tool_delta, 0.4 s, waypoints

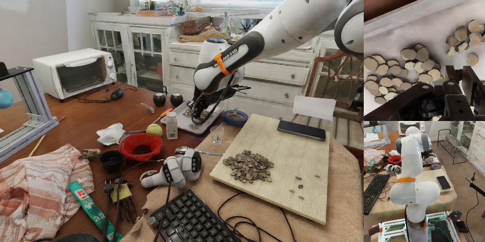R 66 466 838, -14 97 22, -81 1 -58, 13. Camera 501, 0 51 86, 100 0 0

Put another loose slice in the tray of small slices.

R502508504496503501514
